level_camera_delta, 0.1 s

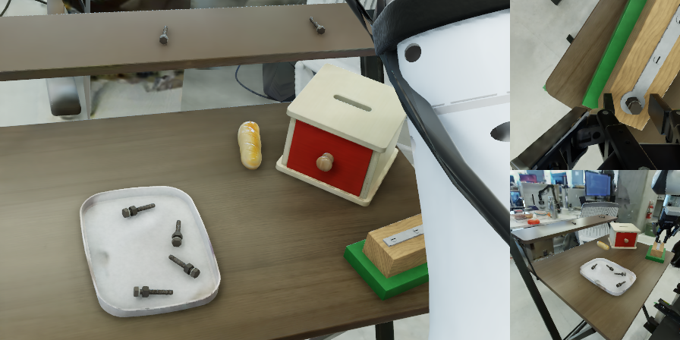R 343 618 709, -2 100 0, -82 -2 57, 40. Camera 690, 9 63 77, 99 -15 0

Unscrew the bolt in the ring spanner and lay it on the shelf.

R499494504499550497500
